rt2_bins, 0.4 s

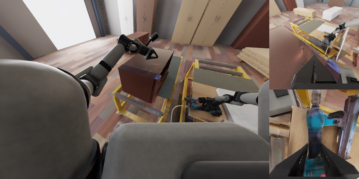R 394 -526 68, 6 16 -99, 98 -21 3, 38. L 594 -88 439, 14 -87 -47, -99 -17 1, 0. Base. Camera 60 60 667, 69 2 -72, 0 -100 -2

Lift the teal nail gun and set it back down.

0 126 128 128 128 128 129 95 128 128 128 128 128 128 255 128 128 128
